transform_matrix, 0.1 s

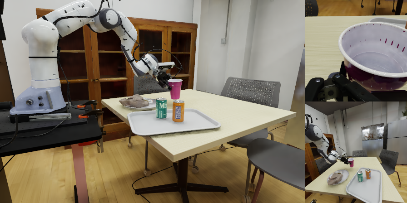R 704 -15 124, 15 -91 -38, -99 -16 -2, 78. Camera 118 -954 317, 40 88 -25, 91 -41 0
matrix: 0.042 -0.987 0.153 0.704 -0.379 -0.158 -0.912 -0.015 0.924 -0.020 -0.381 0.124; gripper: 0.078

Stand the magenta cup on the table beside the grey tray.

matrix: 0.064 -0.984 0.165 0.727 -0.349 -0.177 -0.920 -0.013 0.935 0.002 -0.355 0.086
